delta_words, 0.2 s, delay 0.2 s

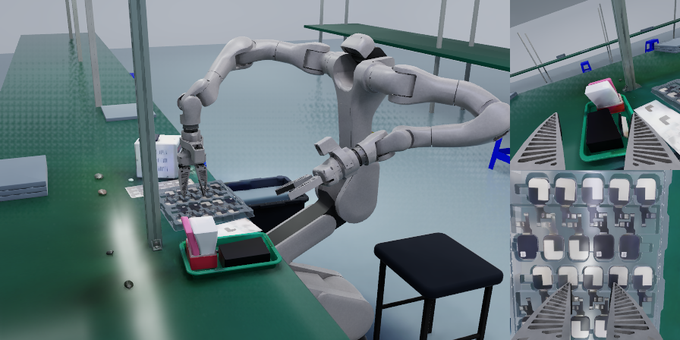R -228 773 1874, 0 100 0, -92 0 -40, 67. L 88 614 1480, -88 34 -33, -24 29 93, 119. Camera 811, 0 34 94, 100 0 0

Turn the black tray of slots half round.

R right 1 down 9 near 2 tipaway 0 close 1
